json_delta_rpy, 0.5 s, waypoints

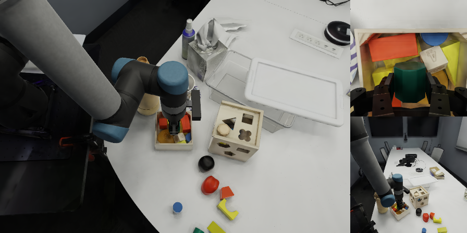R 464 -42 68, 0 1 -100, -7 -100 -1, 35. Camera 446 -373 791, 3 45 -89, 100 -7 0

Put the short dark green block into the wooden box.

{"arm": {"position": {"x": 0.1, "y": 0.1, "z": -3.7}, "rotation": {"roll": 0.0, "pitch": -0.1, "yaw": 0.0}, "grip": 0.07}}
